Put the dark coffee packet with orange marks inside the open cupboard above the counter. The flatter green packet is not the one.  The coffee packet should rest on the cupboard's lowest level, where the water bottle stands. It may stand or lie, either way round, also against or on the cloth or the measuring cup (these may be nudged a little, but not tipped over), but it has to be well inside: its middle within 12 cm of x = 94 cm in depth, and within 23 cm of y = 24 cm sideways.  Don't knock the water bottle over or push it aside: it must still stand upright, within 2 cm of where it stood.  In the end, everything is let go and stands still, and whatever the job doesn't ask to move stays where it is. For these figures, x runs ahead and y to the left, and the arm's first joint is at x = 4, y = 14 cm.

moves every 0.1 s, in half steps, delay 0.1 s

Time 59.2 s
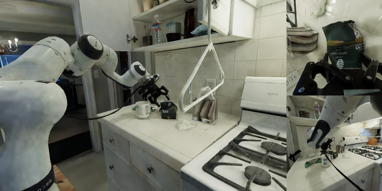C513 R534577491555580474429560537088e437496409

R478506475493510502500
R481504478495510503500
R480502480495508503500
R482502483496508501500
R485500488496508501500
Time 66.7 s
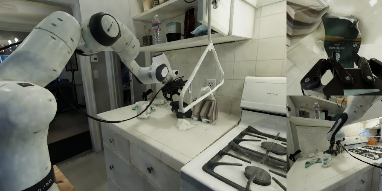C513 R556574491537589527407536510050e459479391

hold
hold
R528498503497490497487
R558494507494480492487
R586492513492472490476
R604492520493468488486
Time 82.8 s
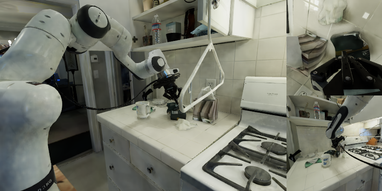C513 R553572472537593498416534543000e451474391

R556498453533476507500
R547496463528480505500
R558496456530480504500
R564496455534478505500
R553496465528482503500
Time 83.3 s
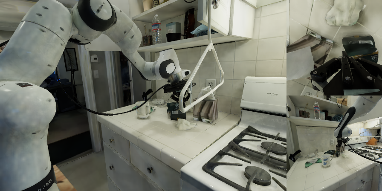C513 R561574464531593519410522538000e458469382

R546510475519488499500
R533526494509494496500
R522538512505496497500
R524546517
R532540513
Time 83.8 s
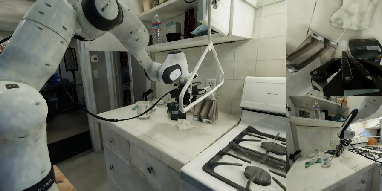C513 R565577461527592528407517534000e464469377

R539532509504500495500
R531518508504500495500
R519508513504500495500
R506502516504500495500
R496502515
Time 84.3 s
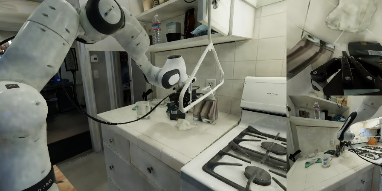C513 R563582462527592528407517533000e465471379

R486502513
R483500508
R494496500
R506492493
R518470486
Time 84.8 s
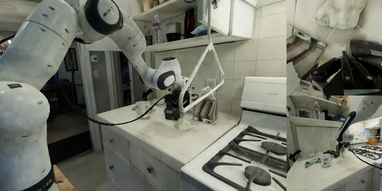C513 R557583466527592530407517532000e463470380

R528450483
R520438489500504500500
R505434497
R476454518494506513500
R455474537490508520500
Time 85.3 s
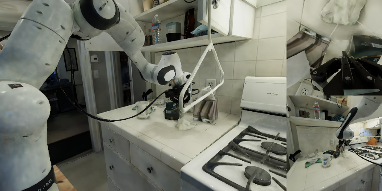C513 R558575466528591531407517534000e461467378

R466488532489506516500
R473496538488506515500
R482500537488506515500
R488500536488508513500
R504502530490506508500
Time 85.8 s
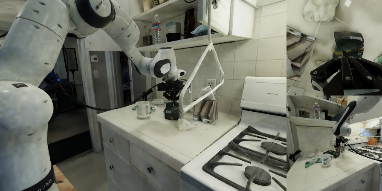C513 R547572472517595526407507537000e457466379

R509506529490506506500
R510510525490504506500
R510510525490504506500
R512508524492504506500
R515506523493504504500
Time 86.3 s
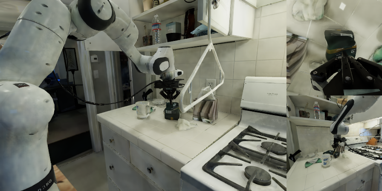C513 R542572476512596523408502539000e457467381

R515506521493504504500
R513506522493502504500
R513506522493502504500
R515506521493502502500
R519508515
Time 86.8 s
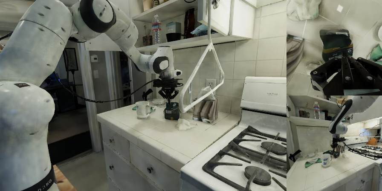C513 R540572479509597521408500540000e457469383

R522508512
R525508509
R525506509
R525506509
R525502509
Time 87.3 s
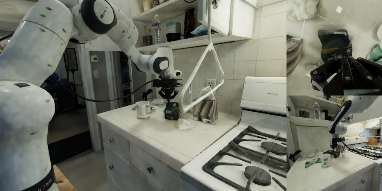C513 R539573479508598520409499540000e457470384

R522496512
R515488512
R508486508
R503488505
R500494500
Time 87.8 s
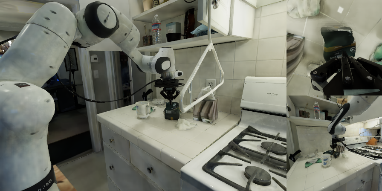C513 R542573481509598519409500541000e459473386

hold
R497502495
R497502495
R497502497
R497502497
R497502497
R497502497
R497502497
R497500497
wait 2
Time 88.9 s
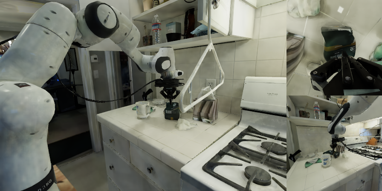C513 R542573480509598519409500541000e459473386

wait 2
R498512499
R498528499498500501500
R498542501
R499552504496500501500
R499546498
R498534491
R495518482500500500500
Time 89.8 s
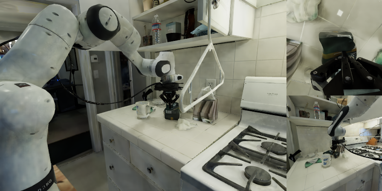C513 R541580478507599515409500541000e459474387

R490508475
R481506464498502499500
R473506455496502501500
R468506450494502500500
R464504449494504500500
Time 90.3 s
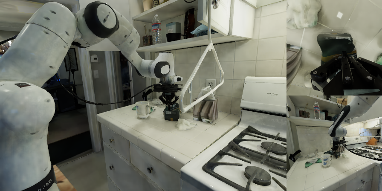C513 R538581474506599513409500541000e458472385

R473504462
R475502464
R478502467498502499500
R480502468
R486500475
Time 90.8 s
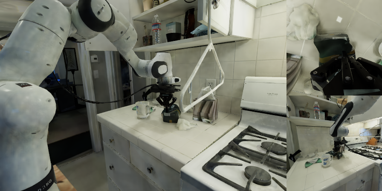C513 R534581468505599510409500542000e456468383

R487500480498502499500
R488498482
R488498482
R486498482
R487498480498502499500
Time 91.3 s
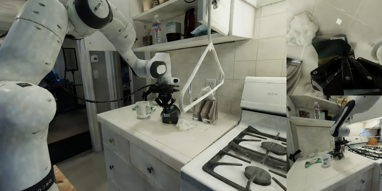C513 R531582465504600509410500543000e454466381

R490498485
R494496490
R496496493
R499496496
R499496496
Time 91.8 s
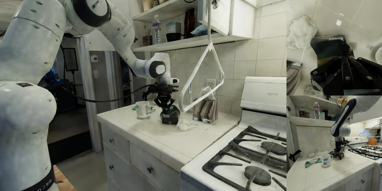C513 R530582463503600507410500543000e454465380

R501496498
R501496498
hold
hold
hold
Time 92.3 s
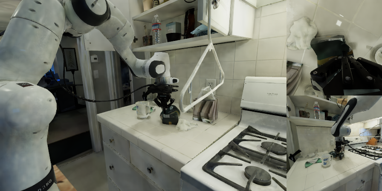C513 R530581462504600507410500544000e453464380

hold
hold
hold
R504484507500500500514
R509468513500500500509
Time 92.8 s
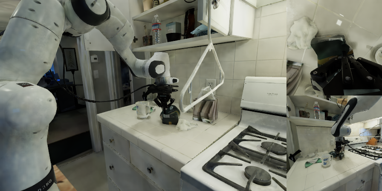C513 R530581462504600508410500544001e453464380

R520460510500504500538
R528456503498508501528
R539470492495510505540
R545486485492510506540
R545498485492508506540
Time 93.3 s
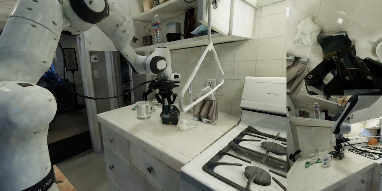C513 R534575462506599509412501547035e453463379

R542506491494506507531
R535514493494504507531
R530516498494502507522
R525516499495502505512
R523514498496502505500
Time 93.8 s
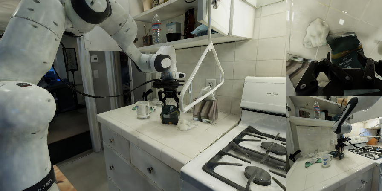C513 R539575458506600507414502550079e455464378

R523514498496502505500
R521512499496502505500
R517514505496500505500
R512516508496500505500
R510514509496498505500
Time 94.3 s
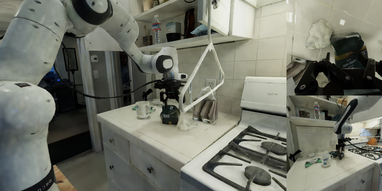C513 R541576457506600506414502552080e456465379

R510512509498498506500
R509510511498498506500
R509508511
R509508511
R509508511
R509506511
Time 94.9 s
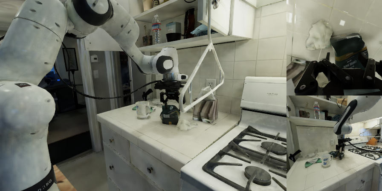C513 R542577456505600505414502552080e456466379

R507502512
R503498513
R499496510
R496496505
R498496501
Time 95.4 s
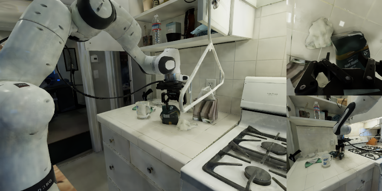C513 R543578458503600504414501551080e458468381

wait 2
R497500497
R497500497
R497500497
R497500497
R497500497
R497500497
R497500497
R497514497
R497528497
R494540498500502500500
R496546501
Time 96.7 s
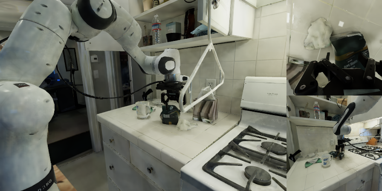C513 R542579458502600504414500551080e458468381

R489536509501508496500
R483524518504512495500
R475512522504516495500
R469506523502518494500
R462504508502518494500
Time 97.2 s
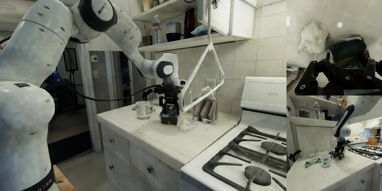C513 R538584459501600504416499554080e458469382

R462500496502518494500
R461498475502516494500
R463496461502516494500
R461494452502514494500
R460494448502514494500
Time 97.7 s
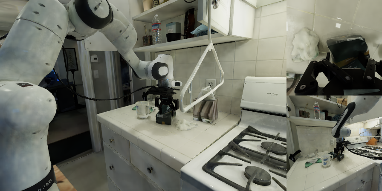C513 R532585458501600504420498560080e455466381

R470494459500510494500
R471496461500510494500
R475496464500510492500
R478496465500510492500
R483496472500508492500
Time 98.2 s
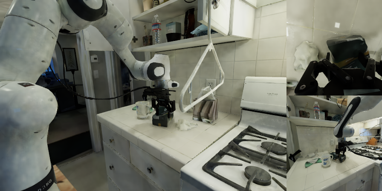C513 R526585452500600504423498564080e451461377

R486496474500506492500
R488496476500506492500
R490496475500506492500
R488496474498506491500
R488496474498506491500
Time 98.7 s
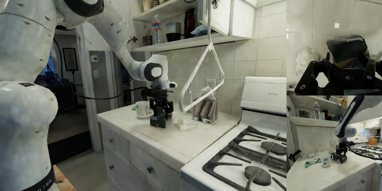C513 R523585449500600505425497566080e450459375

R491496479498506491500
R496496482498504491500
R500496485498504491500
R503496488498502491500
R505496491500502492500
